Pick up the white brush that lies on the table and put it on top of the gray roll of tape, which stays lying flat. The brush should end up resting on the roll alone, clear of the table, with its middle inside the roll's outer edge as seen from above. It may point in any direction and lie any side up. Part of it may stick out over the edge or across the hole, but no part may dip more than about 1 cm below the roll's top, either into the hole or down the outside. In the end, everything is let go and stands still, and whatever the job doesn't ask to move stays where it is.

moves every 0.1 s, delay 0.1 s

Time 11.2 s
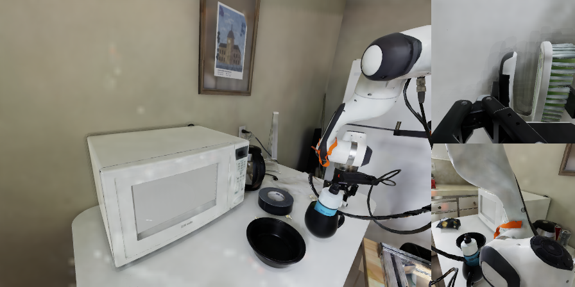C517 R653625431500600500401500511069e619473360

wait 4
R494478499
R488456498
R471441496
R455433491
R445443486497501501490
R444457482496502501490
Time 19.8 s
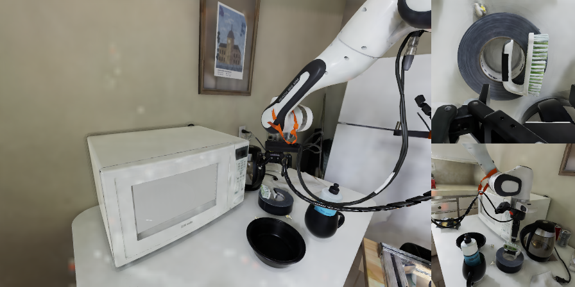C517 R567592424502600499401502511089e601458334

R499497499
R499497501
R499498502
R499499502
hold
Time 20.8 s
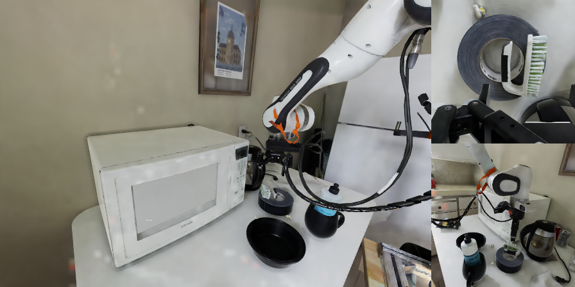C517 R567591424500600500401500511089e602457333

hold
hold
hold
hold
hold
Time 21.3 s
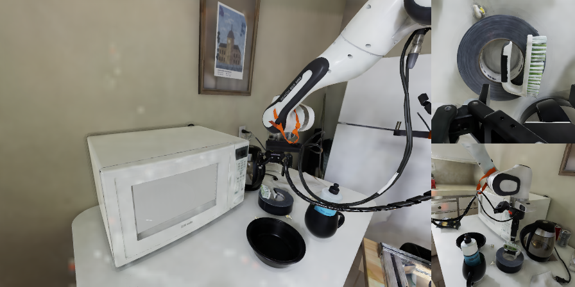C517 R567591424500600500401500511089e602457333

hold
hold
hold
hold
hold
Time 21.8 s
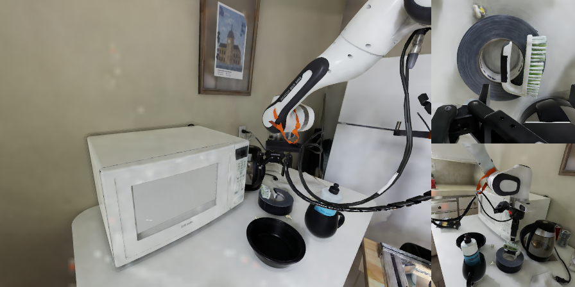C517 R567591424500600500401500511089e602457333

done
